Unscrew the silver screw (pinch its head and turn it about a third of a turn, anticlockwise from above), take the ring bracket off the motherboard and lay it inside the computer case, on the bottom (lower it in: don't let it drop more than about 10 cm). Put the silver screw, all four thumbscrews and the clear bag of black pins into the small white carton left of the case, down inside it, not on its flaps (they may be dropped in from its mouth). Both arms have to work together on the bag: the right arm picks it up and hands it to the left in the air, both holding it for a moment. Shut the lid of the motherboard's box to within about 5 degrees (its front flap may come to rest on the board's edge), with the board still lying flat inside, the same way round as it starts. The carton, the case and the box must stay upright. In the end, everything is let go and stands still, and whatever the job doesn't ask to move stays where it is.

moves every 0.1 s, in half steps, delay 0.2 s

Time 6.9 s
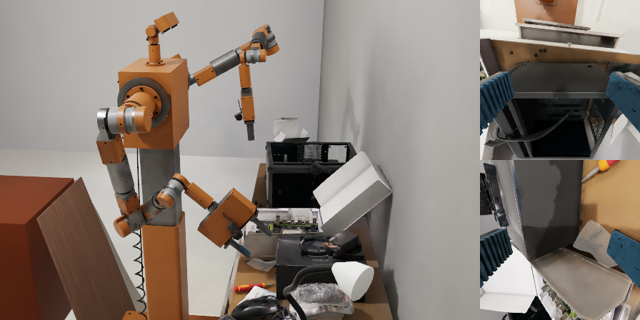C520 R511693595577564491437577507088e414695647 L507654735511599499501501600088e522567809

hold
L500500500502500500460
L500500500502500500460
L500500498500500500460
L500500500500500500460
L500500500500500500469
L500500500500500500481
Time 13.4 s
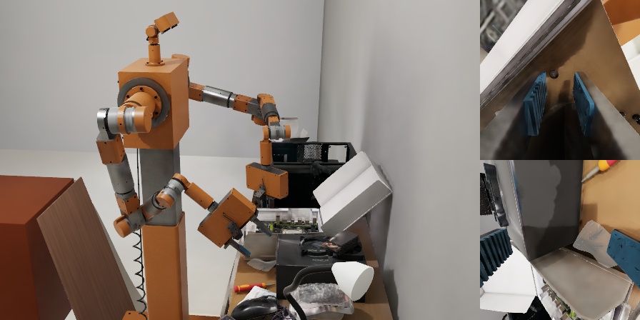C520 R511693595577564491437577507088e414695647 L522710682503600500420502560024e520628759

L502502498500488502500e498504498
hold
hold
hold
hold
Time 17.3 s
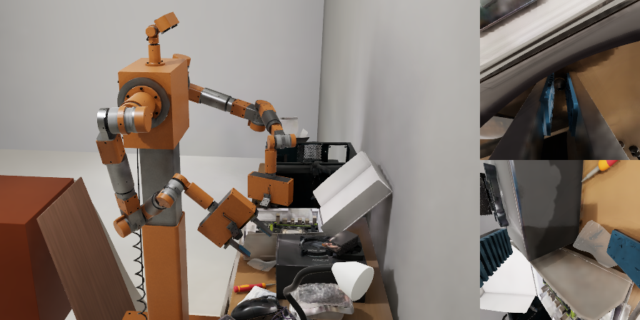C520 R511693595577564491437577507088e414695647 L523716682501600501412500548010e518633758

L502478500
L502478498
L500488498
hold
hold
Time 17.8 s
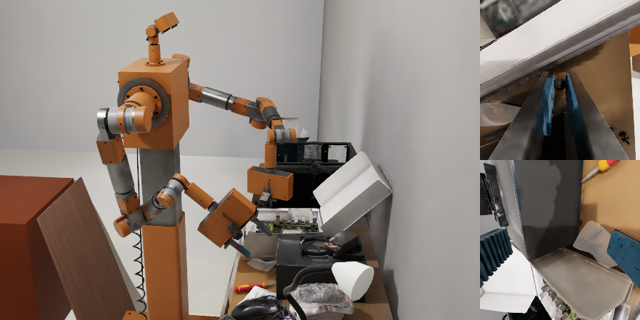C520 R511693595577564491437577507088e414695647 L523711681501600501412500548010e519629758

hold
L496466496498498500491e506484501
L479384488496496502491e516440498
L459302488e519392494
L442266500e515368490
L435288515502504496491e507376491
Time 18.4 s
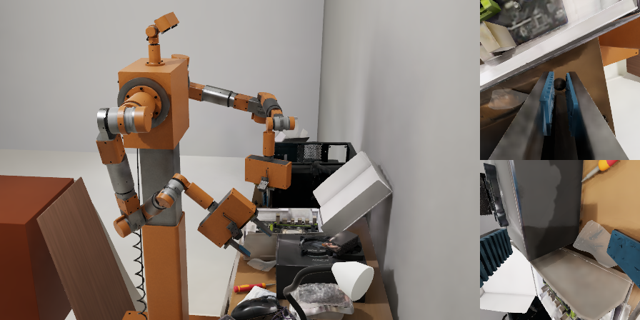C520 R511693595577564491437577507088e414695647 L518689681499600500411499545010e521620758

L454362519502506496491e499414494
L483446508e500464498
L498490502
hold
hold
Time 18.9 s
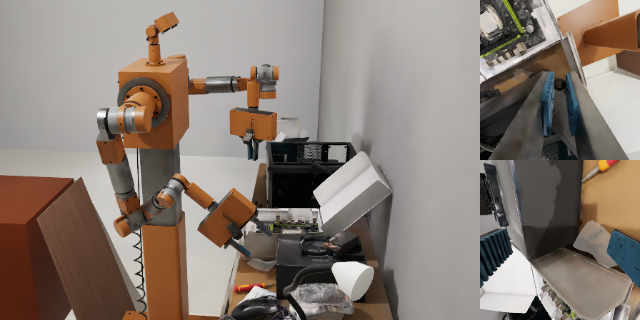C520 R511693595577564491437577507088e414695647 L508659683500600501412500548010e523601759

hold
L504500504e500498502
L518498514500504498491e506496515
L531496531500508498491e512496533
L546496549500512500491e518496550
L559496564500514500491e521496568
L567494579502516498491e523496582
L571494595502520498491e520494596
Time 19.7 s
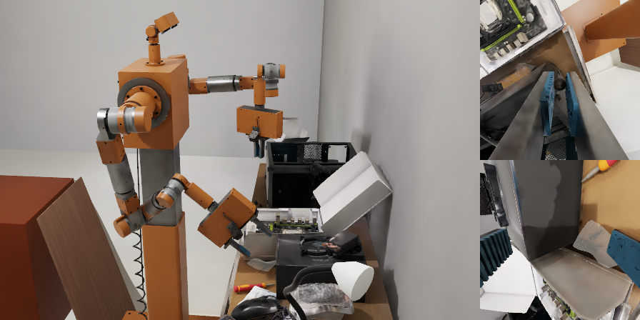C520 R511693595577564491437577507088e414695647 L517658692501600500417500556010e526600769

L572494607500522498491e518494613
L571494621500524498491e511496623
L567494632500526500491e504498630
L559496638502526500491e494498633
L550498643502526500491e484498634
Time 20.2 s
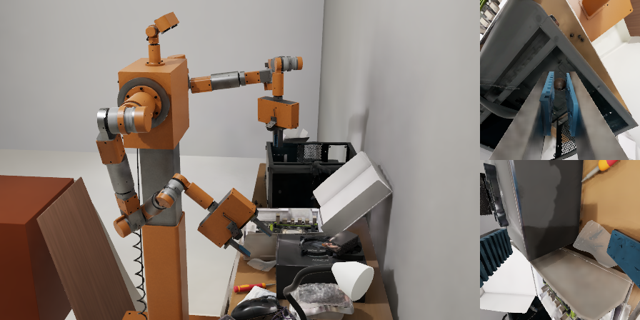C520 R511693595577564491437577507088e414695647 L535657721502600501432501574010e529599797

L538500645500526500491e473500638
L526500646500526500491e464504635
L513502643500526500491e455504628
L505504636500526502491e449506620
L496504629500524502491e443506609
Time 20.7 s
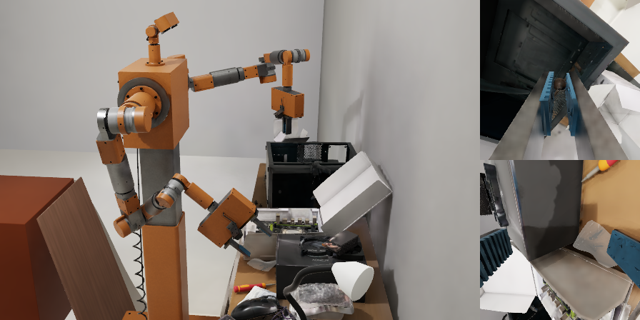C520 R511693595577564491437577507088e414695647 L543657759502600501454500589010e522599830

L489506618500522502491e440506599
L483506604500522502491e441508587
L480506591500518500491e442508575
L478506577500514500491e446506562
L480504560498512502491e457506547
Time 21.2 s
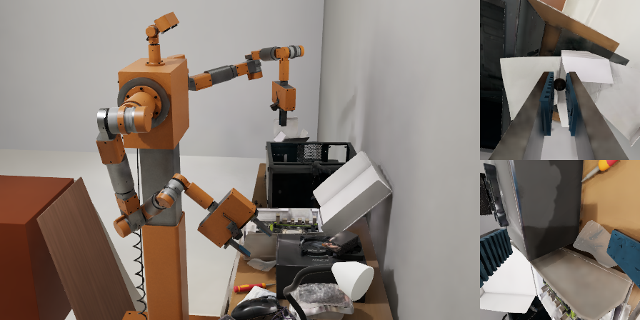C520 R511693595577564491437577507088e414695647 L540658788501600501475499597010e509601855

L486504542498510502491e467506534
L492502523e482502518
L497500508e493500507
L498500502
hold
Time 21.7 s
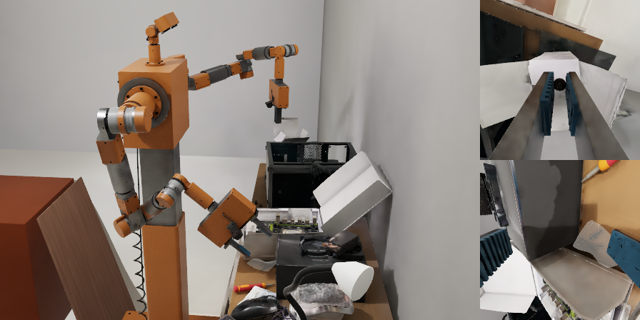C520 R510693595577564491437577507088e414695647 L537659798500600500481500598010e501602863

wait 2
L520508496e507502493
L561526491e523506475
L587542491e534510464
L570540494e529510469
L528520497e513506487
L504504500
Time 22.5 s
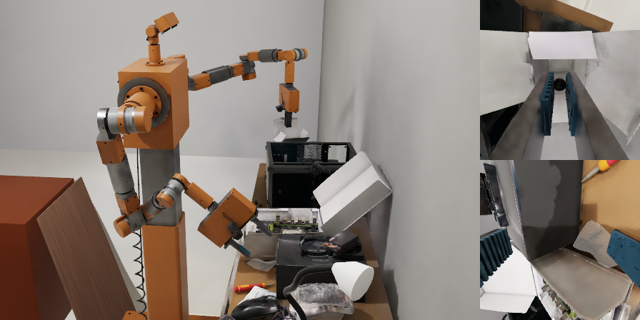C520 R510693595577564491437577507088e414695647 L551665797500600500481500598010e505603860

hold
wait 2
L500512502
L500524502
L498518502
L498518502
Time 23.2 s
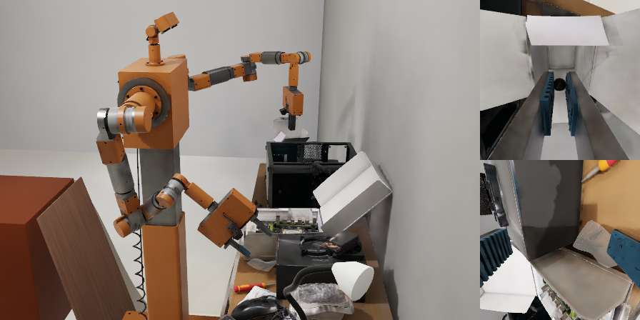C520 R510693595577564491437577507088e414695647 L552668796500600500481500598010e506604858

L500524502
L498518502
L498518502
L500524502
L500518502
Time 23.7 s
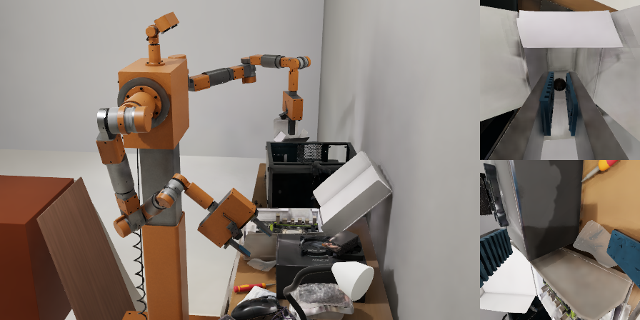C520 R510693595577564491437577507088e414695647 L552672797500600500482500598010e506607859

L498516502
L498522502
L498518502
L500508502500500500514
L500500500500500500514
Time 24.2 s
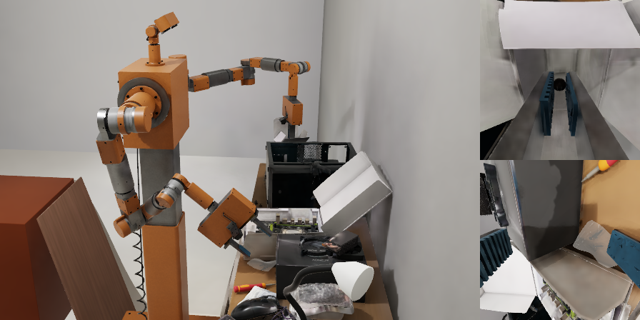C520 R510693595577564491437577507088e414695647 L552677797500600500482500598010e505609859

L500500500500500500509
hold
hold
hold
L500488500
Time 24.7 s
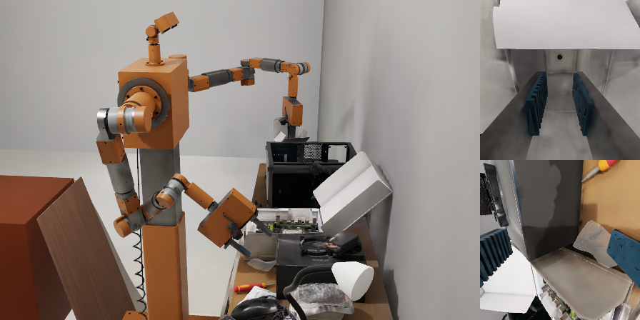C520 R510693595577564491437577507088e414695647 L552677797500600500482500598023e505609859

L500478500
L500474500
L502472500
L502472500
L500472498
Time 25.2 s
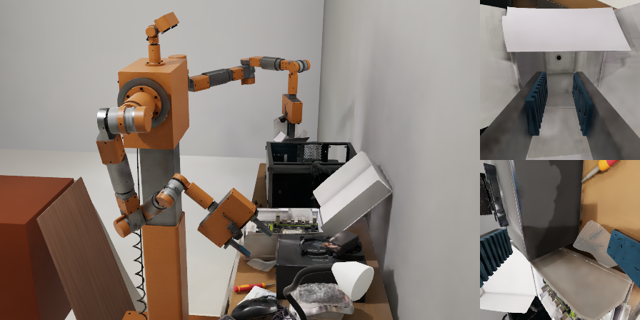C520 R510693595577564491437577507088e414695647 L551673798499600500482499598023e505607859

L500472500
L502474500
L502484500
L502496500
hold
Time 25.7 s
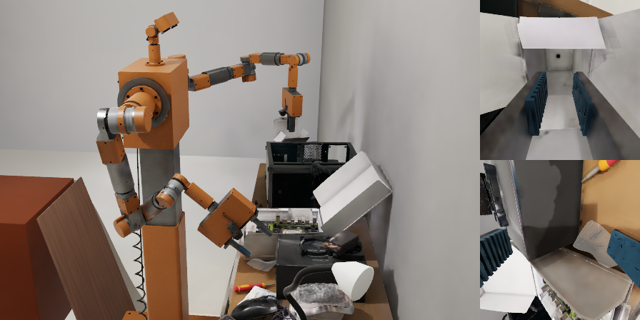C520 R510693595577564491437577507088e414695647 L551667798500600500481500598023e506605859

hold
L497496488500502500500e506498495
L485490457502506498500e518496480
L469484417501508494500e534492460
L449480385501512492500e546488441
L432476371503516492500e554484422
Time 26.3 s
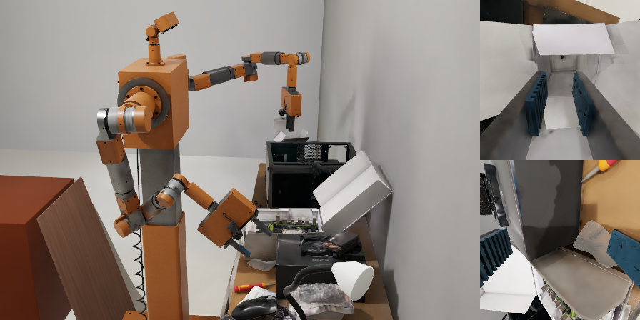C520 R510693595577564491437577507088e414695647 L548665789501600501484499599023e510603853

L413476367503518490500e558482407
L400478372501520488500e554482400
L391482389500520486500e549482396
L392486411500520486500e541484397
L398492433499518488500e532486404
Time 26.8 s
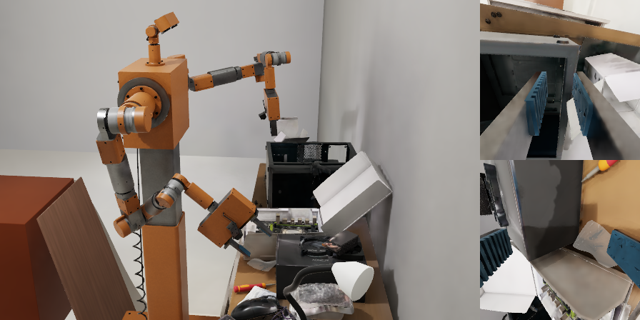C520 R510693595577564491437577507088e414695647 L525660756512599502498498600023e522600832

L414496451497514490500e523488417
L436498469499512492500e515490436
L462498482499508494500e508492459
L485500494e502498486
hold
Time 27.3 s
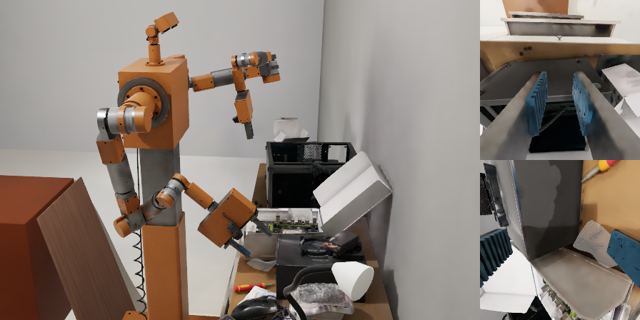C520 R510693595577564491437577507088e414695647 L505659745520598499510499599023e528597814

hold
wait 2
L508518481498498502500e503514490
L523568435499496506500e509548457
L535636392499494508500e512590420
L535688376e503620399
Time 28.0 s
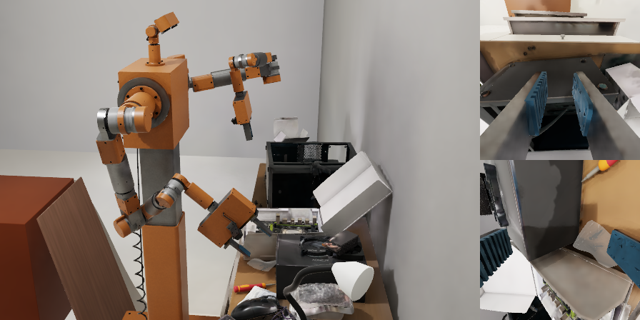C520 R510693595577564491437577507088e414695647 L508664738520598497508501600023e528602807

L524708387502502500500e489626397
L511688412504506496500e480610410
L498624448506508495500e481574440
L494550483e491530473
L496510496
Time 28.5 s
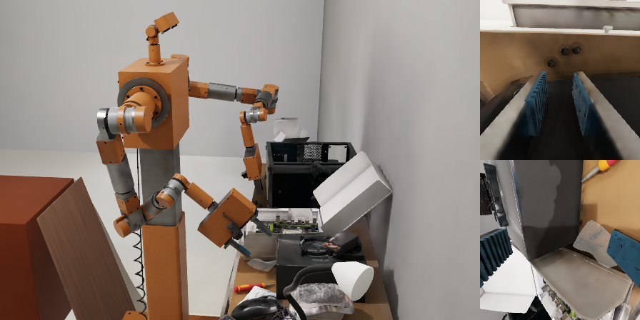C520 R510693595577564491437577507088e414695647 L515709713521598499510499600023e528625788

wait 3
L502504500
L504506500
L504506500
L504506500
L504506500
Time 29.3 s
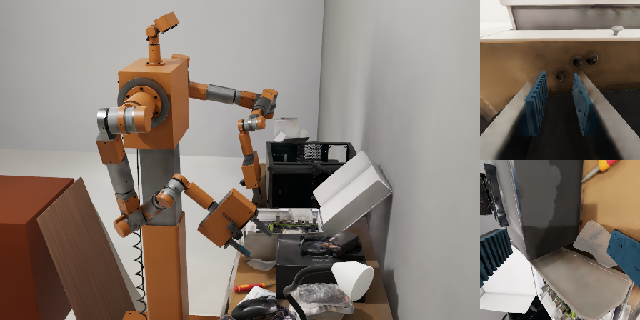C520 R510693595577564491437577507088e414695647 L515710712522598498511499599023e527628785

L504506500
L502504500
L502504500
L502504500
L502504502
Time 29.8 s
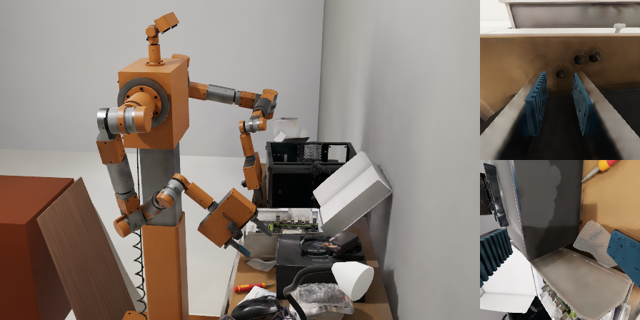C520 R510693595577564491437577507088e414695647 L516712711522598498511499599023e527629785

L502504500
L502504500
L502504500
L502504500
L502504500
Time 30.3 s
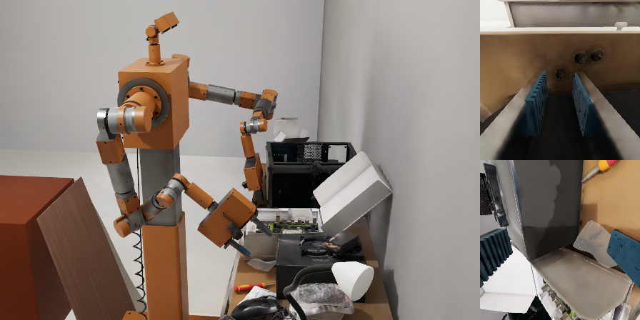C520 R510693595577564491437577507088e414695647 L516713711522598498511499599023e526629785

L502504500
L502504500
hold
hold
hold
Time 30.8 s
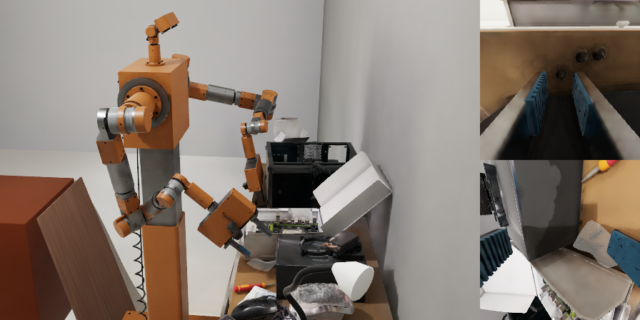C520 R510693595577564491437577507088e414695647 L517713711522598498511499599023e526630785

hold
L502508500
L504514502
L502510502
L502510500
L502512500
L500510500
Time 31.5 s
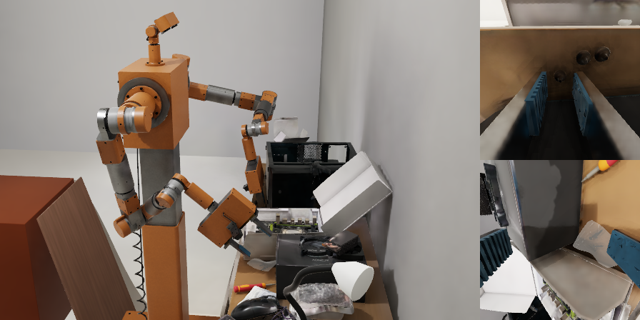C520 R510693595577564491437577507088e414695647 L518716711522598498511499599023e526631785

L500504500500500502477
L500502500500500500477
L500500502500500500486
L500500502500500500491
L500502502500500500491
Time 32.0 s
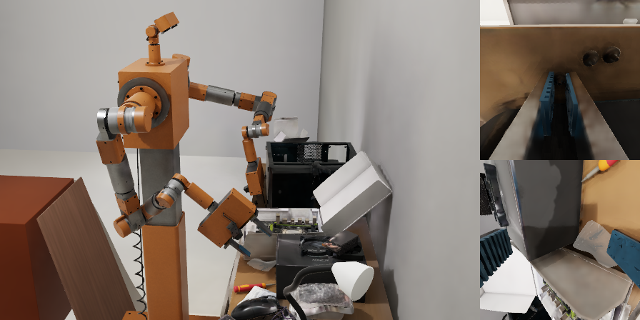C520 R510693595577564491437577507088e414695647 L518717711522598497511500599010e526631785

L500502502500500500491
L496490500
L492478501
L496482500
L496482498
L494476501
L496482498
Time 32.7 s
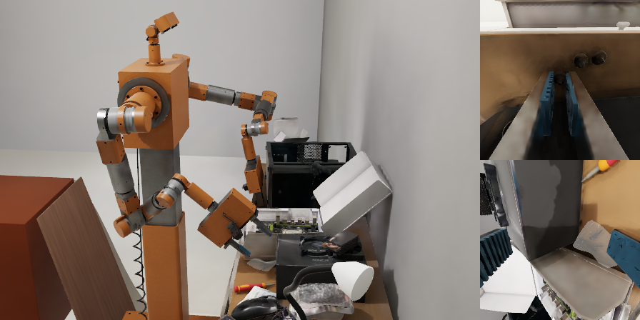C520 R510693595577564491437577507088e414695647 L516714712521598499511499599010e526630786

L500494498
hold
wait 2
L499482506500498502491e503490508
L494434523498494504491e511464525
L489376545497492506491e517430548
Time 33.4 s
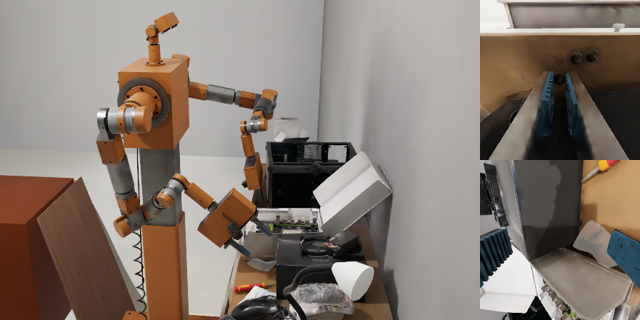C520 R510693595577564491437577507088e414695647 L515711713520598499511499599010e527625788

L479334569496494504491e517402569
L469316590e510390577
L463322605500502498491e501388580
L461346607501506494491e492398575
L468386592501506490491e489420562
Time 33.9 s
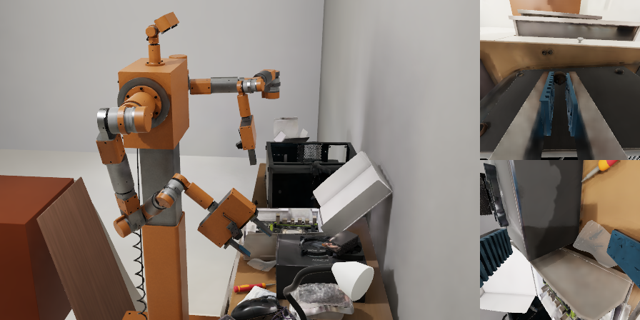C520 R510693595577564491437577507088e414695647 L507670733516599499507500600010e530607801

L482434558501504492491e490452537
L494476523e496480515
L500494504
hold
hold
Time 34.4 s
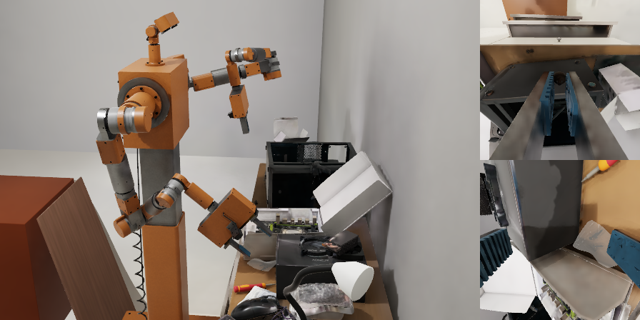C520 R510693595577564491437577507088e414695647 L503654746521598499510499599010e528593813

hold
L506502501e499502506
L525502507500496504491e495506525
L552504518501492508491e489510551
L578506532501488510491e482514574
L596512552501484512491e473518589
L610518573500482514491e465522600
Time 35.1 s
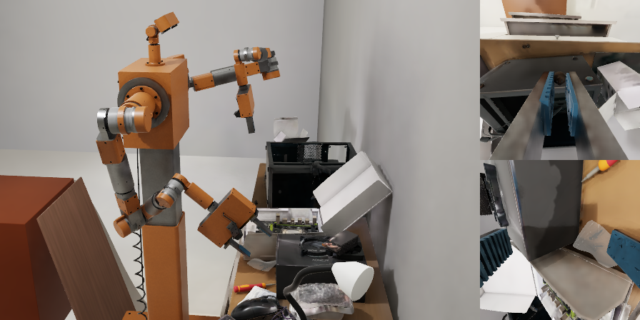C520 R510693595577564491437577507088e414695647 L513654750517599501506498600010e525595822

L615524596498480514491e455524605
L613530619497478512491e447524604
L601536634499480510491e444522597
L583536638499482510491e445520584
L562534630499484508491e449518570
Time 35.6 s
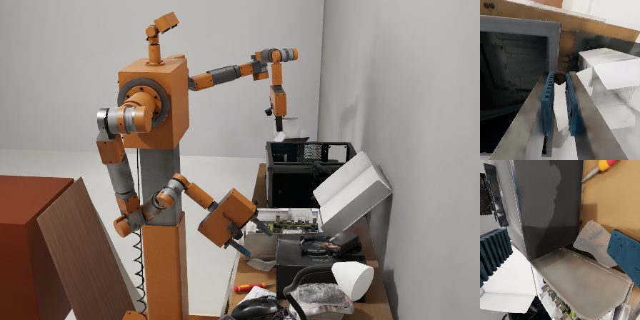C520 R510693595577564491437577507088e414695647 L542661775505600501490500600010e515600846

L541528604499488506491e457514553
L521518564500494504491e475508531
L507506525e489502511
L500500504
hold
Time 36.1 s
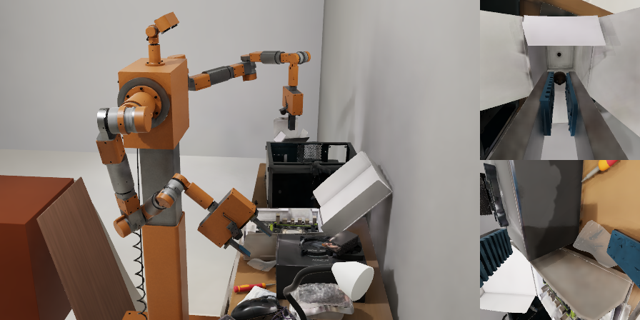C520 R510693595577564491437577507088e414695647 L552666798500600501481499598010e506603859

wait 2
L500512500
L500524502
L498528502
L500526500
L500526500
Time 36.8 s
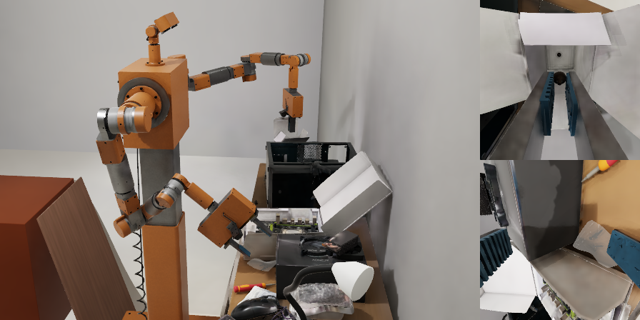C520 R510693595577564491437577507088e414695647 L552670797500600501482499598010e506605859

L498528502
L498528502
L498526502
L498516500
L500506500500500500514
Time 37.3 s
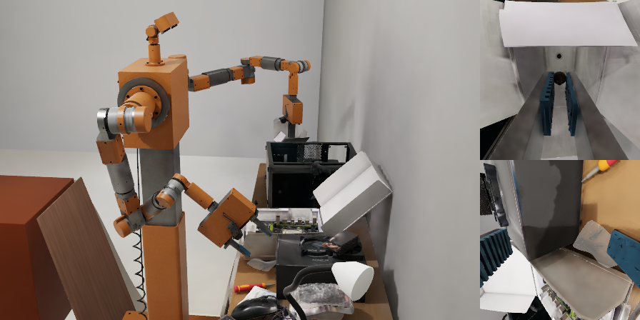C520 R510693595577564491437577507088e414695647 L552677797500600501482499598010e505607859

L500500500500500500512
L500500500500500500507
hold
hold
hold
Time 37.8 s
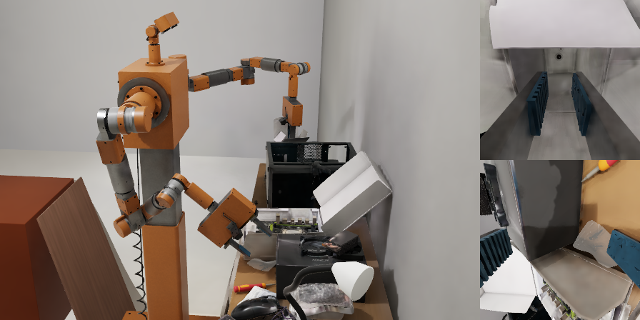C520 R510693595577564491437577507088e414695647 L552678797500600501482499598022e505608859

L500488500
L500478500
L500474500
L502472500
L502472500
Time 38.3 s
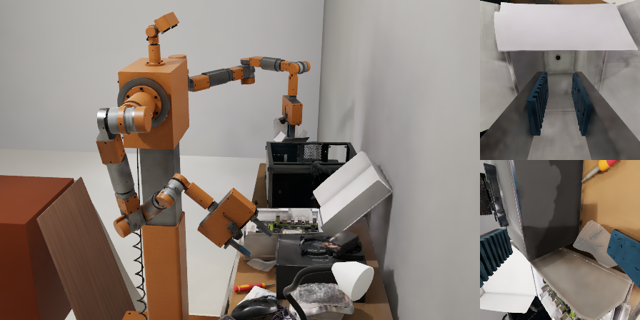C520 R510693595577564491437577507088e414695647 L551675798499600501482499598022e505607859

L500472498
L500472500
L502472500
L502484500
L502496500
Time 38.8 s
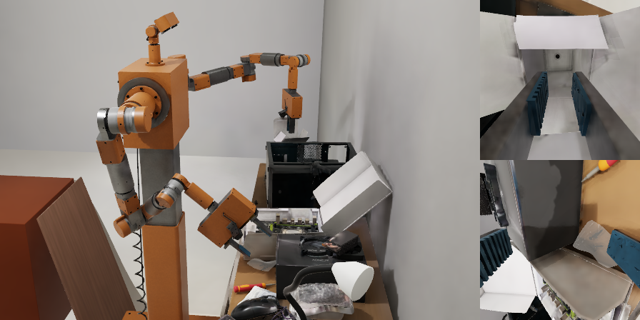C520 R510693595577564491437577507088e414695647 L551668798499600501482499598022e505604859

hold
hold
L492498485e504500496
L472494449500504500500e518498480
L446490407500510500500e534494460
L417490382502516500500e546494441
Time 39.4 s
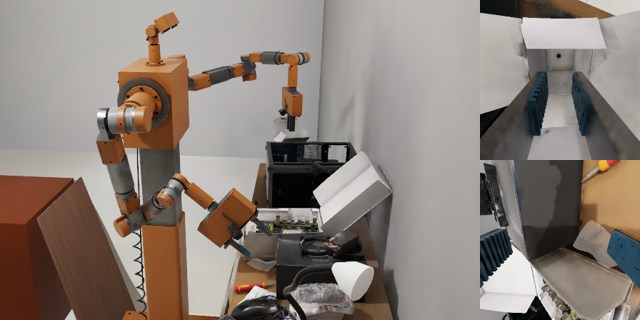C520 R510693595577564491437577507088e414695647 L549667794500600501482499598022e508603856

L394490377502518500500e551492428
L379492388504520500500e550492422
L378494413506520499500e546492419
L388496436504518498500e538494427
L411498459504514498500e528496443
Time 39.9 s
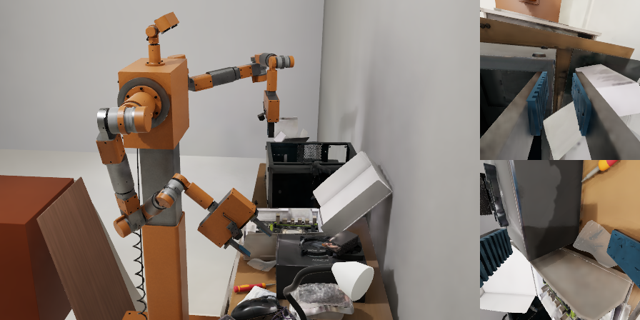C520 R510693595577564491437577507088e414695647 L521665765500600504497496600022e518602841

L447500480502508500500e516498462
L481500492e506500485
hold
hold
hold
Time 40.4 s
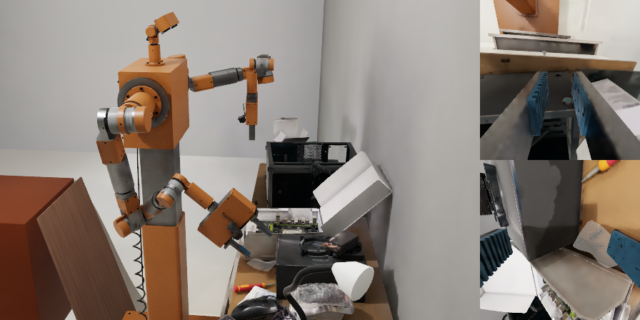C520 R510693595577564491437577507088e414695647 L509664759501600505504495600022e524603828

hold
L506526477e510514479
L515594418498500502500e525556429
L511672360497504506500e533606374
L486718337496510504500e520636347
L460708351496514502500e498632355
L455640402496512502500e487590403
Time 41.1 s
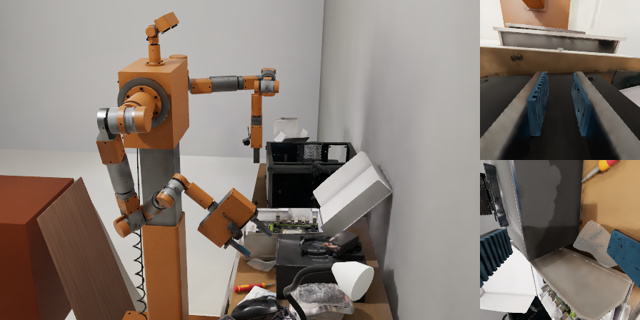C520 R510693595577564491437577507088e414695647 L513695734502600502505498600022e527616813

L476556462e492538461
L493510495
hold
hold
hold
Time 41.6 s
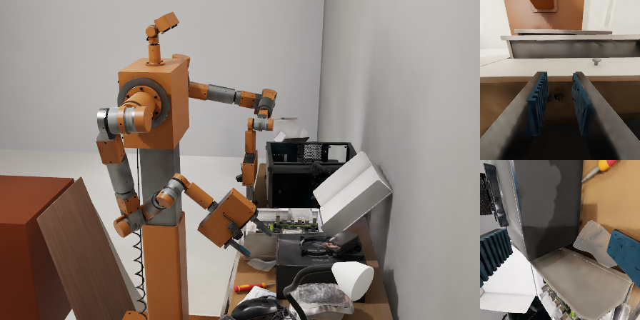C520 R510693595577564491437577507088e414695647 L506713722500600500511500599022e526631796

L502504500
L502508500
L500508500
L500508500
L502508500
L502506500
L500506500
L500506500
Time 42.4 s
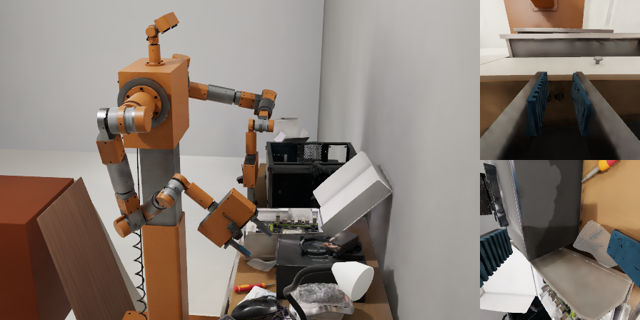C520 R510693595577564491437577507088e414695647 L507714721500600500511500599022e526632796

L500506500
L500506500
hold
L500504500
L502504500
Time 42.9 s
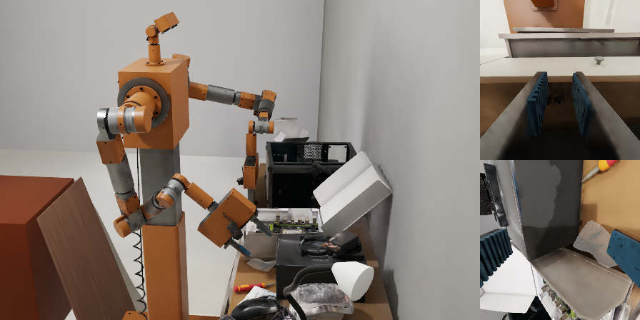C520 R510693595577564491437577507088e414695647 L507716721500600500511500599022e526633796

L502504500
L500504500
L500506500
L500506500
L500504500
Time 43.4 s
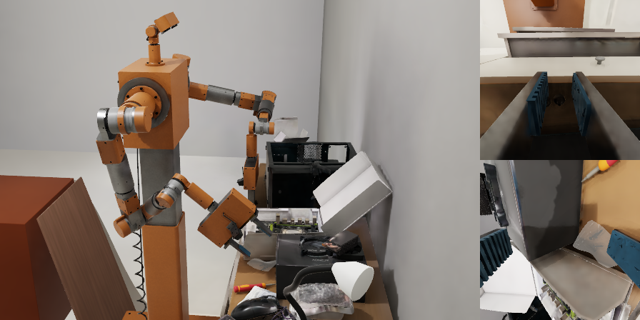C520 R510693595577564491437577507088e414695647 L507717721500600500511500599022e526633796

L500502500
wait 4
L506502499
L512502499
L516500498
L518500498
